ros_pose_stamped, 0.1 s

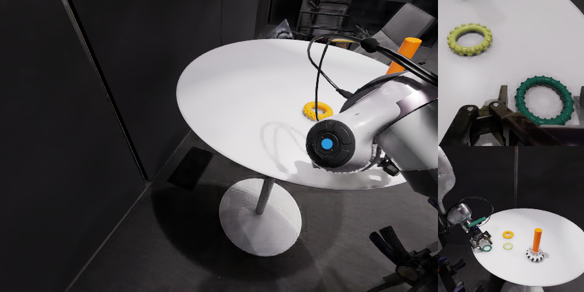R 437 13 14, 10 -84 -54, -99 -13 1, 78. Camera 285 530 415, 62 -30 -73, -43 -90 1
pose: {position: {x: 0.4370, y: 0.0133, z: 0.0140}, orientation: {x: 0.660, y: -0.576, z: 0.357, w: 0.323}}
gripper: {position: 0.0784}

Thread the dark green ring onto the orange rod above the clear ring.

pose: {position: {x: 0.4364, y: 0.0143, z: 0.0139}, orientation: {x: 0.657, y: -0.578, z: 0.362, w: 0.322}}
gripper: {position: 0.0429}
